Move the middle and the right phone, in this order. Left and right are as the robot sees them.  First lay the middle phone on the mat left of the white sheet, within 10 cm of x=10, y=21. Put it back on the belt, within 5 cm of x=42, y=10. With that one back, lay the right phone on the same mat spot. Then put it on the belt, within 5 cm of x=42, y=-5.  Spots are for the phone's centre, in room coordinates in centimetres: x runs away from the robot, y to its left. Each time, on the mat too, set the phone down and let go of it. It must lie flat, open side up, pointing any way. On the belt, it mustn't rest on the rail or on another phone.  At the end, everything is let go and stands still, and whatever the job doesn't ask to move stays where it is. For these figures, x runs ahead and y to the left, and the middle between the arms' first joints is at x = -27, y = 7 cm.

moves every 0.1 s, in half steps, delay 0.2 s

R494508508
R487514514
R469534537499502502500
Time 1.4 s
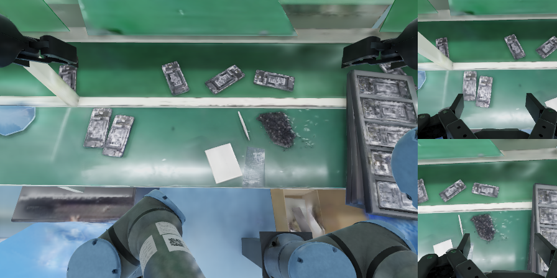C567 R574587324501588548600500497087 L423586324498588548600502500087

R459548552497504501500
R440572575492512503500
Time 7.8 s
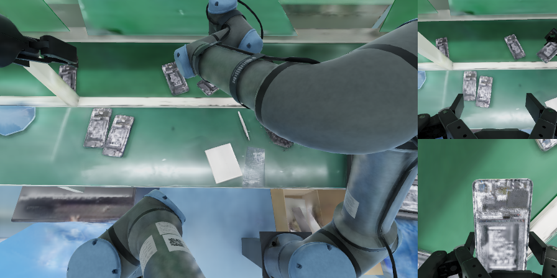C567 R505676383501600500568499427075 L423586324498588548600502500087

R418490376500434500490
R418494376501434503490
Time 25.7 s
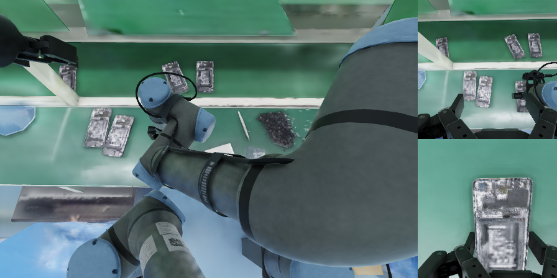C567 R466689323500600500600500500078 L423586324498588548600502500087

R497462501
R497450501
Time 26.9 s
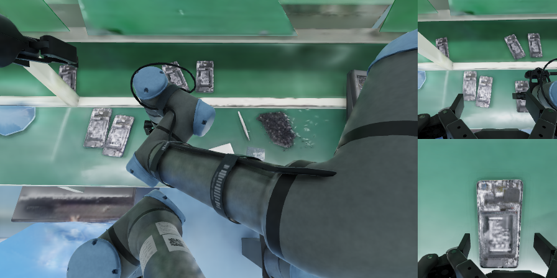C567 R465680324500600500600500499087 L423586324498588548600502500087

R503542499
R503536499
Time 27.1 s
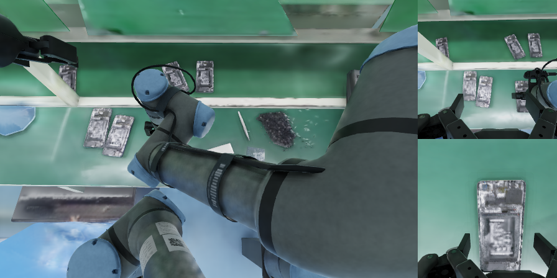C567 R465683324500600500600500500087 L423586324498588548600502500087

R503524499
R503518499
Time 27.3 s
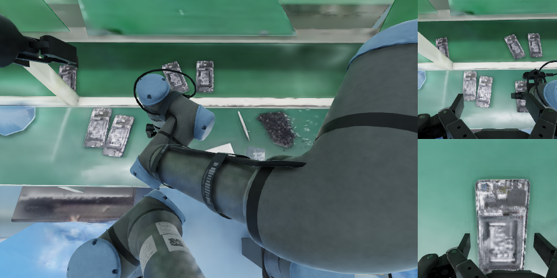C567 R465687324500600500600500500087 L423586324498588548600502500087

R502508501
R503504499
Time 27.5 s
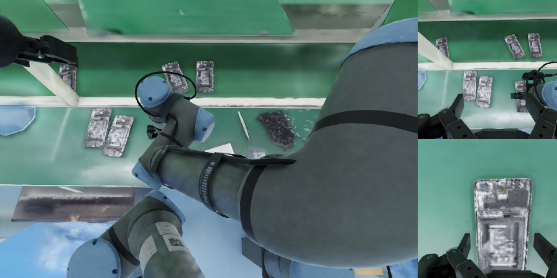C567 R465688324500600500600500500087 L423586324498588548600502500087

hold
hold
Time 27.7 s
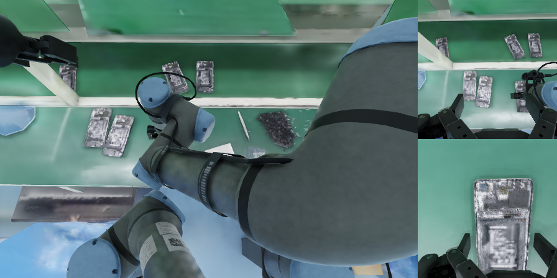C567 R465689324500600500600500500087 L423586324498588548600502500087

R503502499500502500460
R502502501500502500460
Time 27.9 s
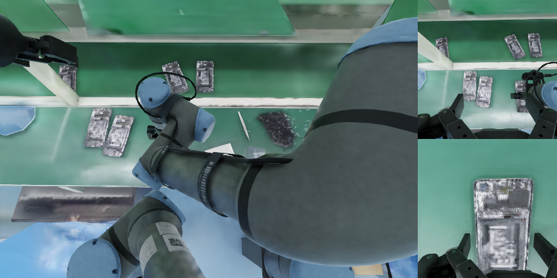C567 R465689324500600500600500500087 L423586324498588548600502500087

R500500500500502500460
R500500500500500500460
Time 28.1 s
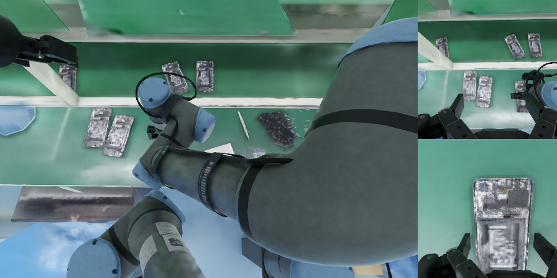C567 R466689324500600500600500499081 L423586324498588548600502500087

R500500500500500500460
R500500500500500500460
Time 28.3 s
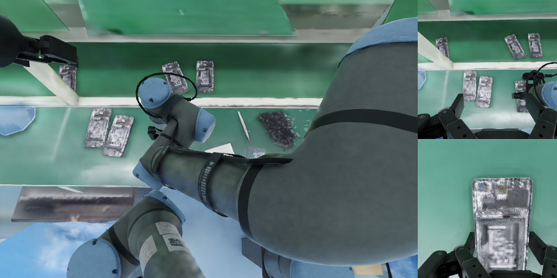C567 R466689324500600500600500499075 L423586324498588548600502500087

hold
hold
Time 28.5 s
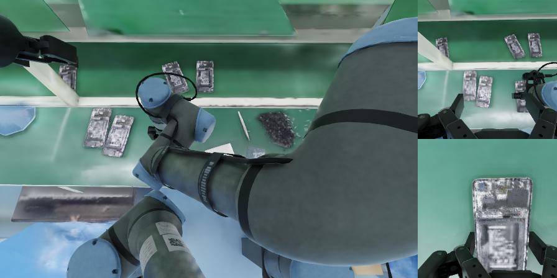C567 R466689324500600500600500499075 L423586324498588548600502500087

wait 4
R500488500
R500476500
R508450512
R516434524
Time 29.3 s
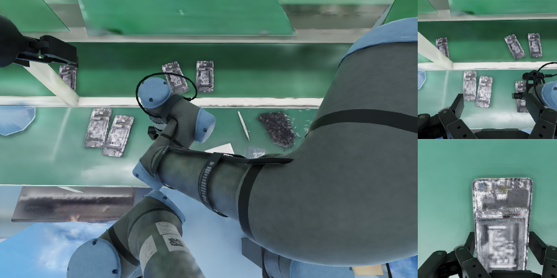C567 R466688323500600500600500499075 L423586324498588548600502500087

R546434561
R567446587
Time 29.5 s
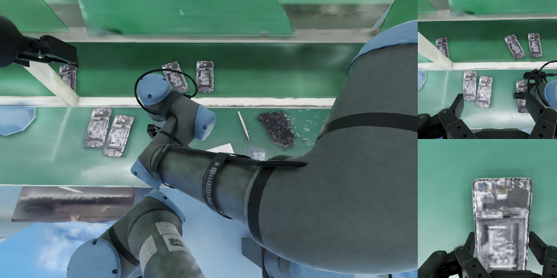C567 R467684324500600500600500499075 L423586324498588548600502500087

R591462614
R594470618
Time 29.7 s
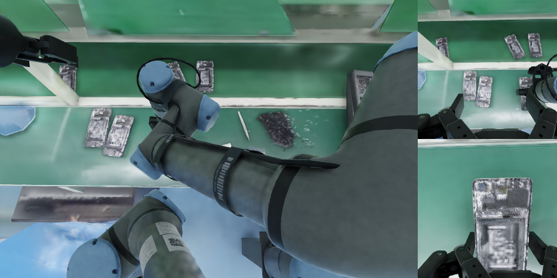C567 R471678330500600500600500499075 L423586324498588548600502500087

R598482622
R598490622
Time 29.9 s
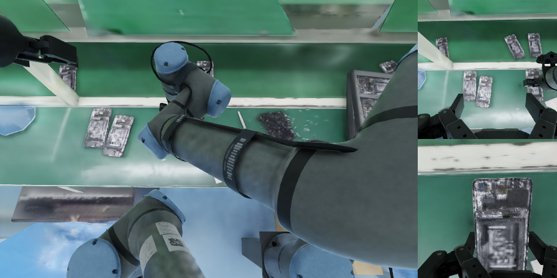C567 R479675340500600500600500499075 L423586324498588548600502500087

R598498622
R598502622
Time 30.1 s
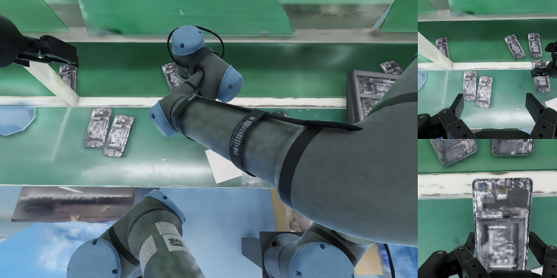C567 R488673351500600500600500499075 L423586324498588548600502500087

R598510622
R600514623
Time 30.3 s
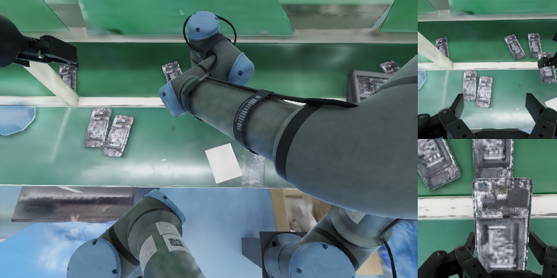C567 R497673362500600500600500499075 L423586324498588548600502500087

R597524619
R597532619
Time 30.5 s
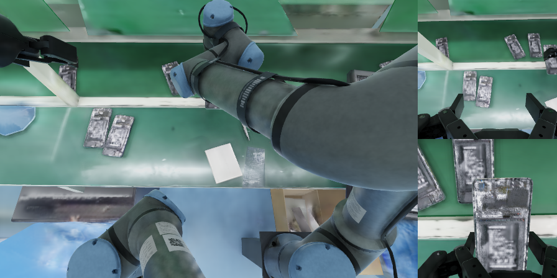C567 R508674376500600500600500499075 L423586324498588548600502500087

R584542605
R573546589
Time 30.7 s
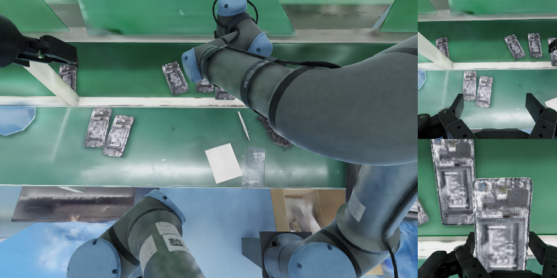C567 R517677386500600500600500499075 L423586324498588548600502500087

R549548560
R536548543
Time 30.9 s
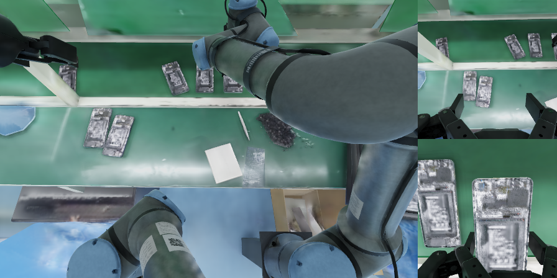C567 R522680393500600500600500499075 L423586324498588548600502500087

R517544522
R510540513
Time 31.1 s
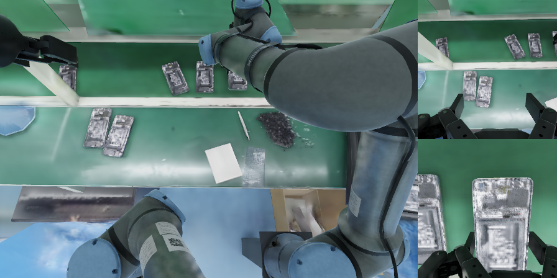C567 R527685399500600500600500499075 L423586324498588548600502500087

R500528504
R501520503
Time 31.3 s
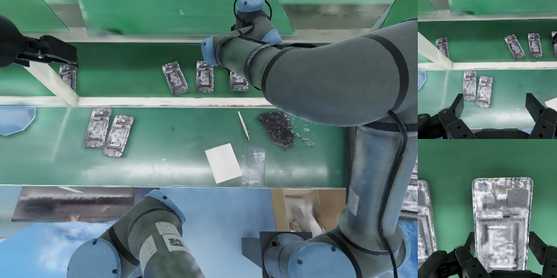C567 R528688400500600500600500499075 L423586324498588548600502500087

R500510500
R501506498
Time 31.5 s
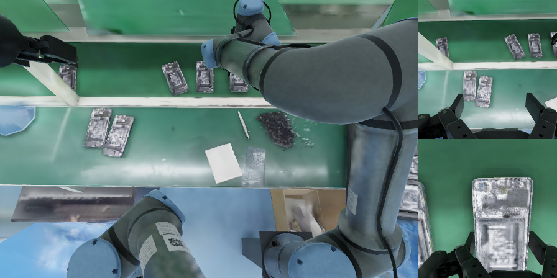C567 R528691401500600500600500499075 L423586324498588548600502500087

hold
hold
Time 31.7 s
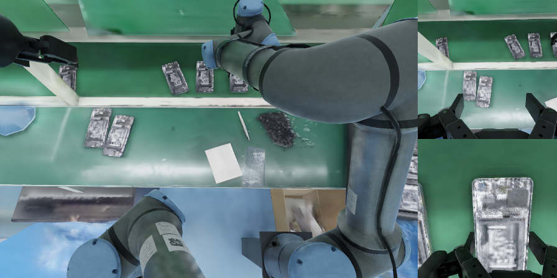C567 R528692401500600500600500499075 L423586324498588548600502500087

hold
hold
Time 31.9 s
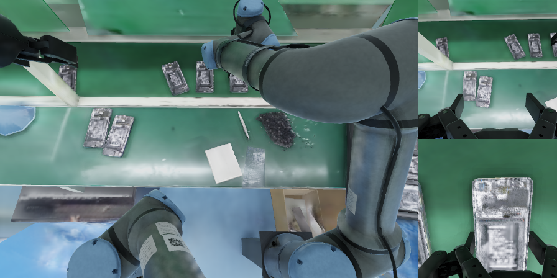C567 R528692401500600500600500499075 L423586324498588548600502500087

R500500500500498500514
R500498500500498500513
R500492500500500500513
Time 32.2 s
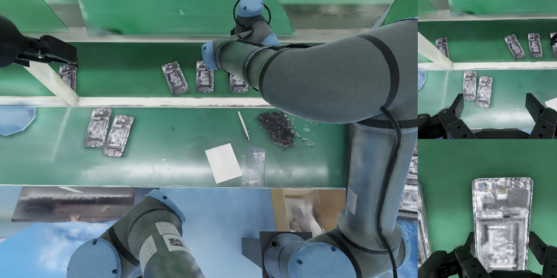C567 R528692401500600500600500499075 L423586324498588548600502500087

R500484500500500500509
R499462502
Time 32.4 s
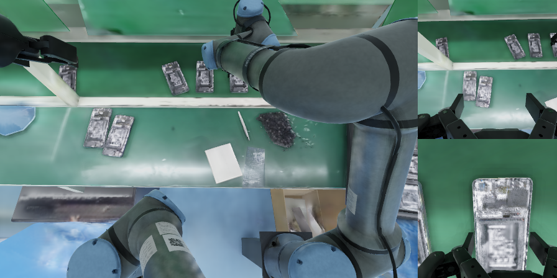C567 R528692401500600500600500499087 L423586324498588548600502500087

R499446502
R499424502
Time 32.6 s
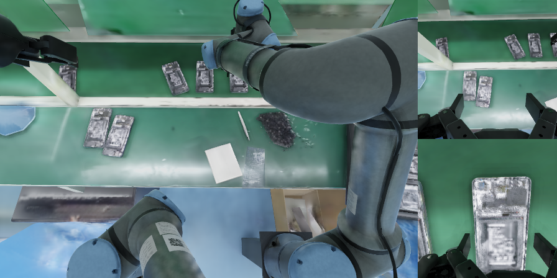C567 R528690400500600499600500499087 L423586324498588548600502500087

R499412502
R499414502
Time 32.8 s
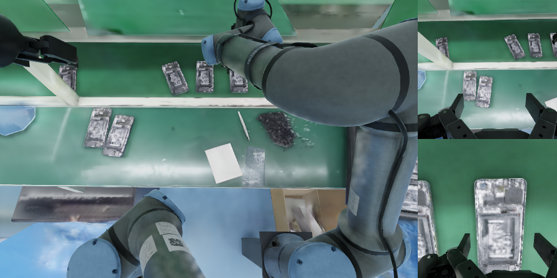C567 R528685400500600499600500499087 L423586324498588548600502500087

R499426502
R499450502
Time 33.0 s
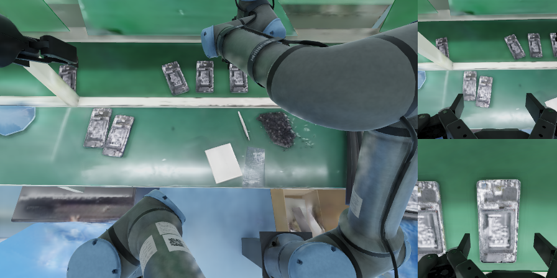C567 R528676401500600499600500499087 L423586324498588548600502500087

R499464502
R499484502
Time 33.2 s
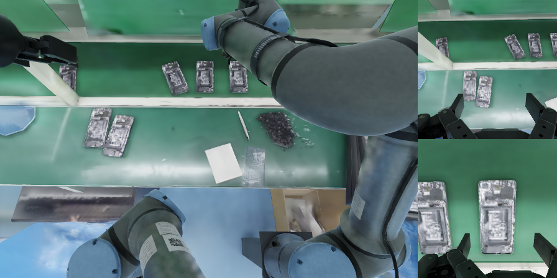C567 R528672400500600499600500499087 L423586324498588548600502500087

R500490500
R499496502
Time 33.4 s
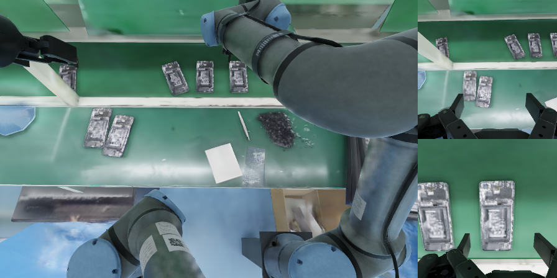C567 R528669401500600499600500499087 L423586324498588548600502500087

hold
hold
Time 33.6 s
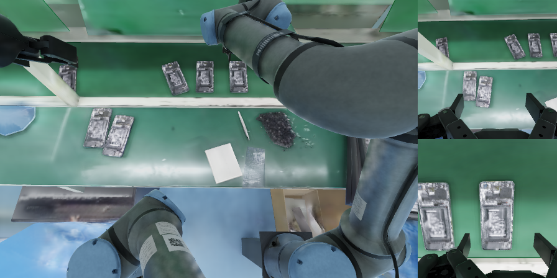C567 R528669401500600500600500499087 L423586324498588548600502500087

hold
hold
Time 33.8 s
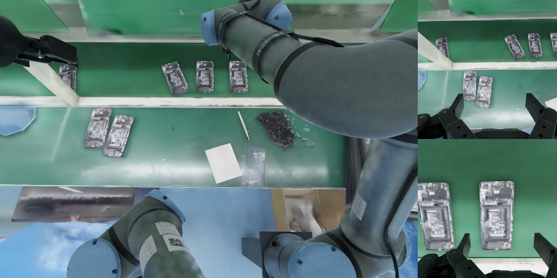C567 R528669401500600500600500499087 L423586324498588548600502500087

hold
hold
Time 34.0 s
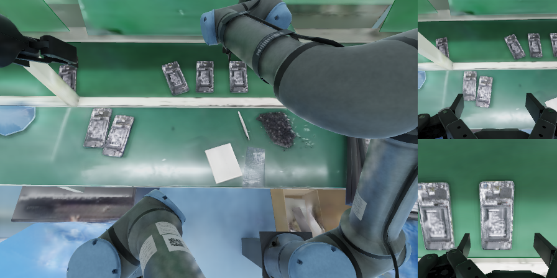C567 R528669401500600500600500500087 L423586324498588548600502500087

hold
hold
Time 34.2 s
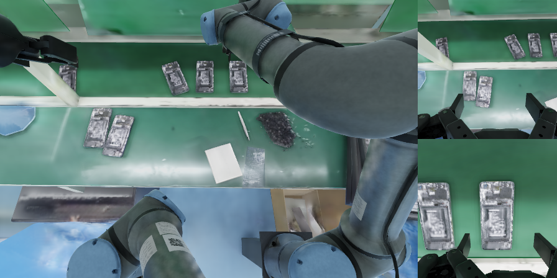C567 R528669401500600500600500500087 L423586324498588548600502500087

hold
hold
